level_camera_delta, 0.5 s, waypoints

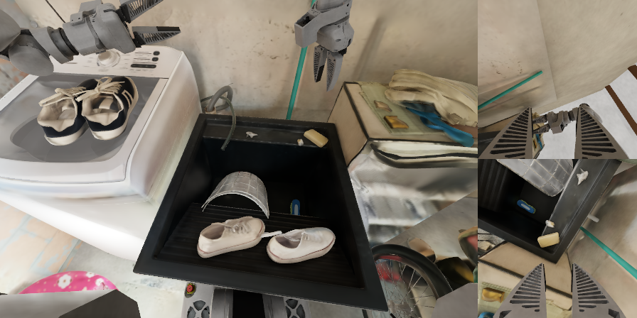R 267 316 576, 23 97 8, -36 1 93, 51. L -179 144 605, 92 -12 37, 1 -94 -35, 80. Base. Head 0 51. Camera 546, 0 77 64, 100 1 0

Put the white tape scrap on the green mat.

R330640520495496514499 L500501500500500500502 B500500500 E500499
